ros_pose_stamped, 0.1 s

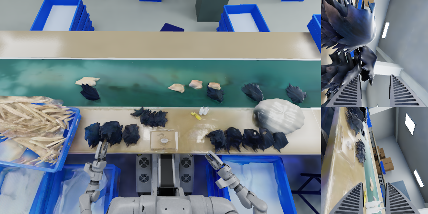R 288 -280 145, 81 58 -9, 22 -17 96, 49. L 369 440 133, 94 -19 27, -22 25 94, 65. Camera 53 55 1360, 44 -1 -90, -1 -100 1
right_pose: {position: {x: 0.2879, y: -0.2796, z: 0.1453}, orientation: {x: 0.422, y: 0.604, z: 0.638, w: 0.225}}
right_gripper: {position: 0.0492}
left_pose: {position: {x: 0.3686, y: 0.4396, z: 0.1326}, orientation: {x: 0.428, y: 0.426, z: 0.441, w: 0.664}}
left_gripper: {position: 0.0650}

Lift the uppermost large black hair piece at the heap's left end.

right_pose: {position: {x: 0.2877, y: -0.2794, z: 0.1451}, orientation: {x: 0.422, y: 0.604, z: 0.637, w: 0.225}}
right_gripper: {position: 0.0501}
left_pose: {position: {x: 0.3432, y: 0.4336, z: 0.1240}, orientation: {x: 0.477, y: 0.434, z: 0.426, w: 0.635}}
left_gripper: {position: 0.0635}
